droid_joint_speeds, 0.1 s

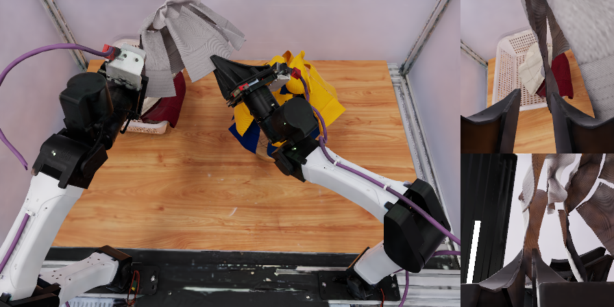R joints 45 89 67 48 6 101, 337 44 454, 72 55 42, 17 45 -88, 7. L joints -23 61 79 -30 -17 16, 327 231 396, 97 -11 -21, -17 -93 -32, 33. Camera -161 -6 962, 50 3 -87, 3 -100 -2

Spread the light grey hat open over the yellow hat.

[0.00, 0.00, 0.00, 0.01, 0.00, 0.00, 1.00, 0.03, 0.01, 0.02, -0.01, 0.03, -0.02, 0.60]
